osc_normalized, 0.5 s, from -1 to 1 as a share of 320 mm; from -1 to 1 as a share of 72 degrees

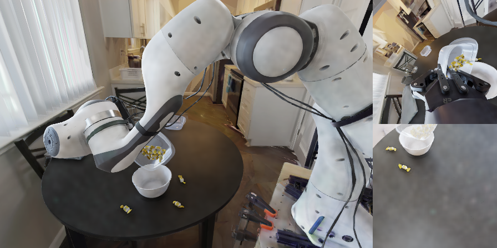R 639 138 243, 21 -89 -40, -77 11 -63, 17. Camera 118 559 594, 52 -75 -42, -82 -58 2

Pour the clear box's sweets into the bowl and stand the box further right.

[-0.092, 0.129, -0.023, -0.225, -0.155, -0.001, 0.64]
